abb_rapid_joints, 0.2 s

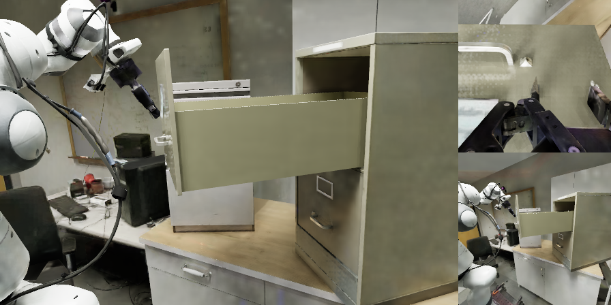R joints 26 -20 3 -94 -30 85 66, 452 100 593, 38 -36 -85, 68 73 -1, 56. Camera -173 -556 680, 81 54 -23, 54 -84 -5
MoveAbsJ [26.3,-20.2,3.1,-94.0,-29.7,84.7,66.4], vmax, fine, tool0;
g_MoveTo 56.0;

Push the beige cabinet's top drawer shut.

MoveAbsJ [25.5,-19.4,-0.1,-95.3,-30.0,89.9,63.1], vmax, fine, tool0;
g_MoveTo 56.1;
